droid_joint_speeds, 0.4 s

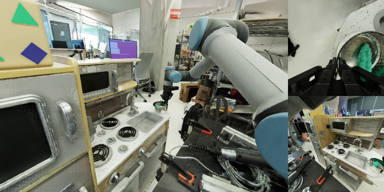R joints -223 -28 63 -125 -90 157, 672 -445 75, 0 0 -100, 34 94 0, 6. Camera 229 398 484, 59 -72 -36, -76 -65 4

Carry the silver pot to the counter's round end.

[0.00, 0.00, 0.00, 0.00, 0.00, -0.01, 0.72]
